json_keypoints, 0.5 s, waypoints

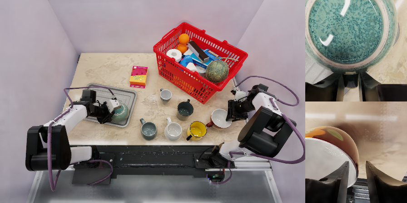R 214 -421 69, 19 13 -97, -2 -99 -13, 30. L 230 254 38, 25 -47 -84, -87 -49 1, 20. Camera -108 11 855, 48 0 -88, 0 -100 0
{"right": {"points": [190.8, -436.0, 185.8, 214.7, -396.1, 72.3, 213.7, -445.9, 65.7]}, "left": {"points": [199.4, 311.2, 138.9, 212.5, 244.5, 38.0, 247.4, 264.1, 37.5]}}

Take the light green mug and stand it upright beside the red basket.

{"right": {"points": [153.5, -400.6, 248.4, 202.9, -358.5, 144.4, 205.0, -408.3, 137.4]}, "left": {"points": [193.0, 294.4, 205.8, 223.3, 221.0, 115.3, 238.0, 234.1, 111.8]}}
